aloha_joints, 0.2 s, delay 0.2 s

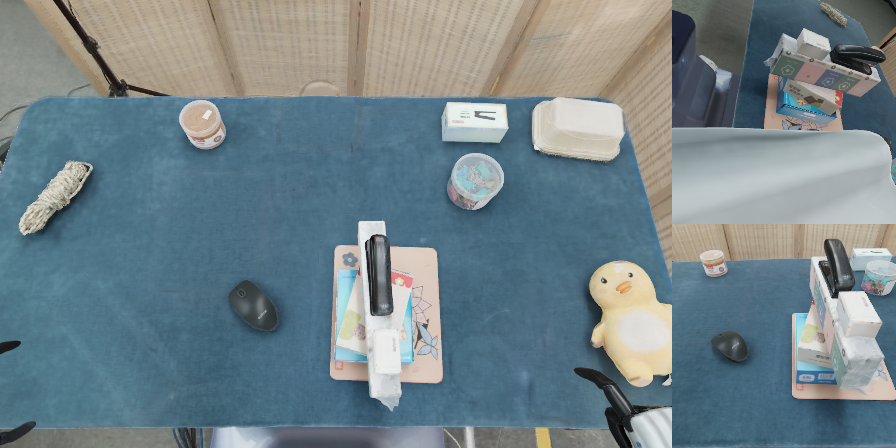R joints -7 -52 -10 -103 -110 96 4, 204 -338 225, 25 77 -59, 92 1 40, 104, tips -34 66 138, -40 155 144, -43 71 94, -50 77 71, -59 81 52. L joints 7 -61 4 -85 98 93 -13, 226 430 181, 42 -46 -78, 91 18 38, 105, tips -13 64 142, -6 156 150, 13 75 101, 26 80 83, 41 83 71. Camera 230 -24 836, 36 1 -93, 2 -100 -1
[0.122, -1.068, 0.078, -1.488, 1.707, 1.630, -0.226, 1.00, -0.013, 0.064, 0.142, -0.006, 0.156, 0.150, 0.013, 0.075, 0.101, 0.026, 0.080, 0.083, 0.041, 0.083, 0.071, -0.119, -0.902, -0.174, -1.805, -1.926, 1.677, 0.076, 1.00, -0.034, 0.066, 0.138, -0.040, 0.155, 0.144, -0.043, 0.071, 0.094, -0.050, 0.077, 0.071, -0.059, 0.081, 0.052]

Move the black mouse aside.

[0.034, -1.032, 0.088, -1.542, 1.739, 1.551, -0.160, 0.96, -0.013, 0.064, 0.142, -0.006, 0.156, 0.150, 0.013, 0.075, 0.101, 0.026, 0.080, 0.083, 0.041, 0.083, 0.071, -0.119, -0.902, -0.174, -1.805, -1.926, 1.677, 0.076, 1.00, -0.034, 0.066, 0.138, -0.040, 0.155, 0.144, -0.043, 0.071, 0.094, -0.050, 0.077, 0.071, -0.059, 0.081, 0.052]
